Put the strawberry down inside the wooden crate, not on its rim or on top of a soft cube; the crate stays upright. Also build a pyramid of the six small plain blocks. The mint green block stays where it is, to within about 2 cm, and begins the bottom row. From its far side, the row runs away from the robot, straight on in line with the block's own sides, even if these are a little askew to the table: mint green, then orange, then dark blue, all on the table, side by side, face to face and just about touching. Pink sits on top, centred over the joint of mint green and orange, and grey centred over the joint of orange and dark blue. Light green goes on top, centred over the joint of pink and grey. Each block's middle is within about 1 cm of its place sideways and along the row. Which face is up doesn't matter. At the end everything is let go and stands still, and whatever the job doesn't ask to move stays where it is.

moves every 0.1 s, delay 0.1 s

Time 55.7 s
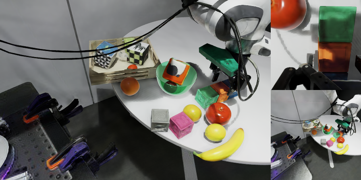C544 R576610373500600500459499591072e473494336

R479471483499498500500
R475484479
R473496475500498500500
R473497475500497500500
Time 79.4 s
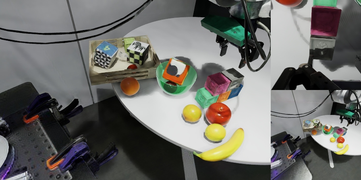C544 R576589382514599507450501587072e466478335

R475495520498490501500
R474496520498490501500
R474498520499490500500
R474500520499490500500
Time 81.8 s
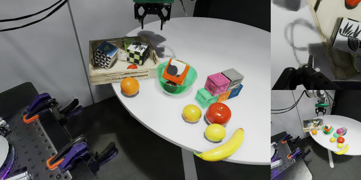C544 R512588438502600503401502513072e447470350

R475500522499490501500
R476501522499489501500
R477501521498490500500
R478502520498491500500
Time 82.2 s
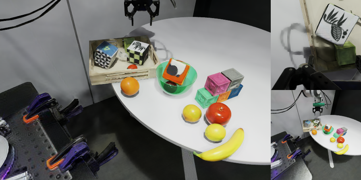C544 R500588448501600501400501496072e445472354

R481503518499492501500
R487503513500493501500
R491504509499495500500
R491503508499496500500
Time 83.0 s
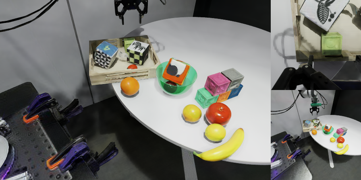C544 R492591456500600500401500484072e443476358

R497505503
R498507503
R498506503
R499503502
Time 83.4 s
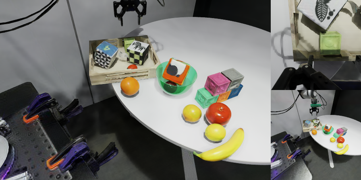C544 R491593456499600500401499483072e443477359

hold
hold
hold
hold
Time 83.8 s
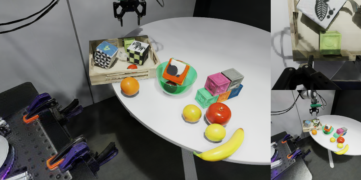C544 R491594457500600500401500483072e444479359

hold
R498513500
R496527499500499500500
R496537500
R498532500500498500500
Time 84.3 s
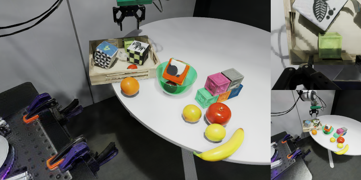C544 R489605456499600500402499482072e445482361

R501516501
R501513501
R501514500
R500518500
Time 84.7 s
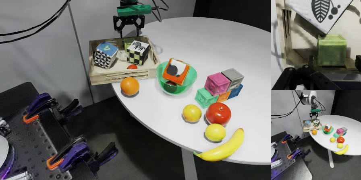C544 R489612456499600499402499481072e446487362

R501514501
R501505501
R501504500
R501506500
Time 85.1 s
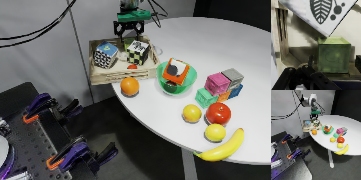C544 R489615456499600499402499481072e446490363

R500509500
R501508501
R501506500
R501504500
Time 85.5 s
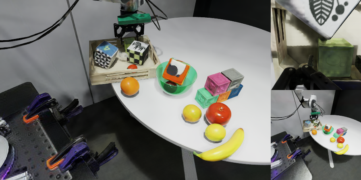C544 R489617456499600499402499481072e446491364

R500503500500500499460
R500502500500500499460
R500502500500500499460
R501501500500500500460
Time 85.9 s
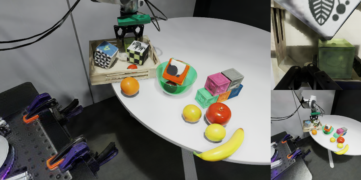C544 R489618456500600500402500481053e446491364

R501501500500500500460
R501501500500500500460
R501501499500500500460
R501501499500500500460
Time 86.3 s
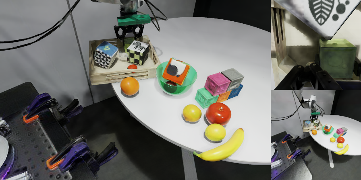C544 R489618456500600500402500481052e446491364

R501487500
R501474500
R499454499
R496446498
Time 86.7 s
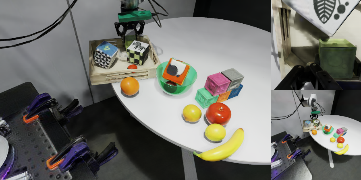C544 R490609457500600500402500481052e445486362

R501445494500506501490
R506448490500511501490
R514459483500512500490
R516469479499512500490
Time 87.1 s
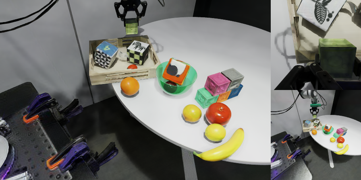C544 R495586452500600500400500496052e444474356

R519483476499511501490
R521488476500510501490
R522493476500510500490
R521495476500510500490
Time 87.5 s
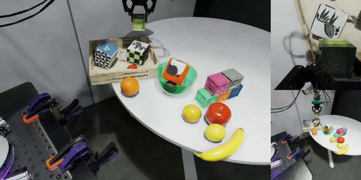C544 R505583442500600499401500512052e445469351

R521498477500510500490
R522498476500510500490
R522498475500511500490
R521498476500511500490
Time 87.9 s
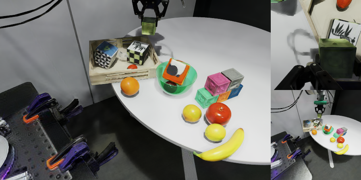C544 R514583433500600499403500526052e447468348

R522498477501510500490
R522499477501510501490
R522499476500510501490
R521498477500510500490
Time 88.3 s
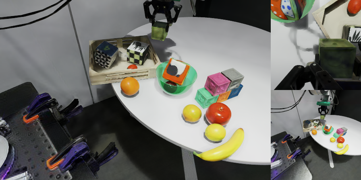C544 R525583423500600500409500541052e450467345

R521498478500510500490
R522499478500510500490
R523499476500510501490
R522499478500510501490
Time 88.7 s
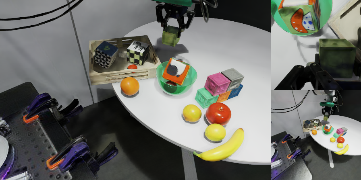C544 R535584413500600500416500554052e453467342

R522499478500510501490
R523499478500510500490
R523499478500510500490
R523499478500510500490
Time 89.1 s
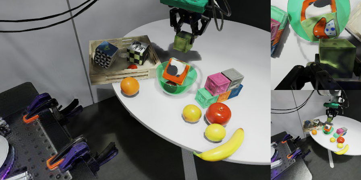C544 R546584402500600500425500567052e456469339

R522499478500510501490
R523499478500510501490
R524499478500511501490
R523499479500511500490
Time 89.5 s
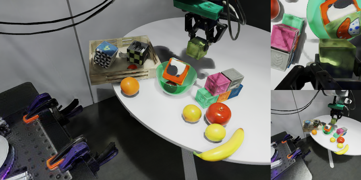C544 R556584392500600500437500578052e460472337

R523499479500510500490
R523499478500510501490
R522499479500509501490
R519499483500508501490
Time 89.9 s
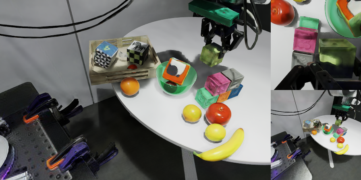C544 R567585381500600499450501587052e465476335

R513499490500506500490
R510498492500505500490
R509498492501505500490
R507498492501504501490
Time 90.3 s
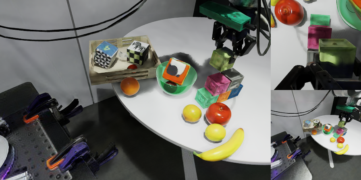C544 R572585377500600500457500590052e467479333

R506498494
R503498498500502501490
R503498498
R503499497
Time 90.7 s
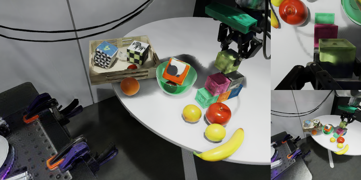C544 R574585375500600500459500591052e468480333

R504498496
R504498496
R502498498
hold
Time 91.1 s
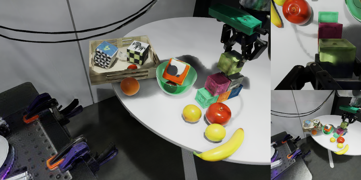C544 R576585373500600500460500591052e469481332

R499499502
R499498502
R499498501
hold
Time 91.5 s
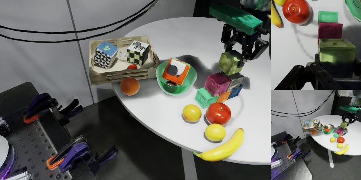C544 R576585373499600500459500591052e469482332

hold
R500505500
R501510501
R502513501
R503510502
R501506501
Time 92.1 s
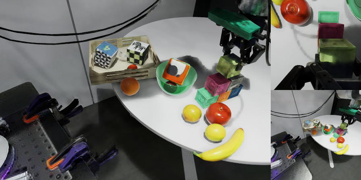C544 R576589373499600500459500591052e470483333

R501506501
R501508500
R501507500
R501504501
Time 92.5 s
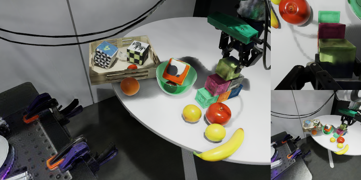C544 R576591373499600500459500591052e471484333

hold
R501502501500501499520
R501502500500501499520
R500502500500500500520
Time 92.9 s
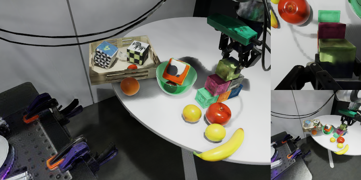C544 R576592374500600500460500592058e471485333

R500501500500500500514
R500500500500500500505
hold
hold
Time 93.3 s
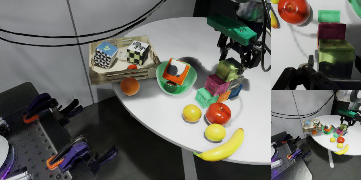C544 R576592374500600500460500592072e470484333

R500491500
R500481500
R499468500
R499464499
R499466499
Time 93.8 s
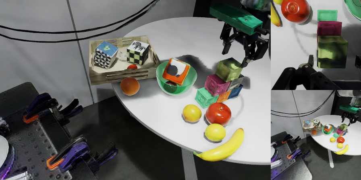C544 R576579374500600501460499592072e469480332

R499470499
R499483499
R499495498
R500503498
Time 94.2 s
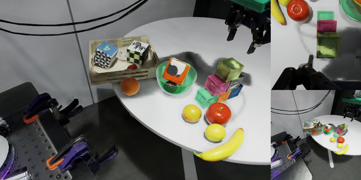C544 R576573374499600500460499592072e468477331

hold
hold
hold
hold
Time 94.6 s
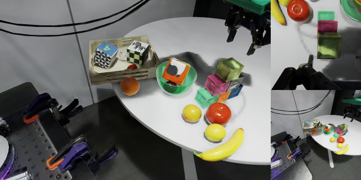C544 R576573374500600500460500592072e468477331

hold
hold
hold
hold
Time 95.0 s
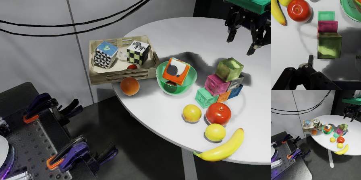C544 R576573374499600500460500592072e468477331

hold
hold
hold
hold
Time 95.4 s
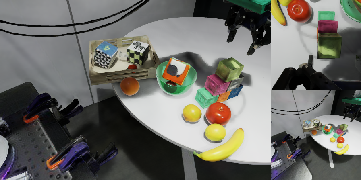C544 R576573374499600500460500592072e468477331

hold
hold
hold
hold
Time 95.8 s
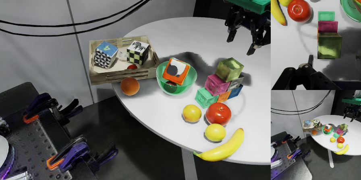C544 R576573374499600500460500592072e468477331

done
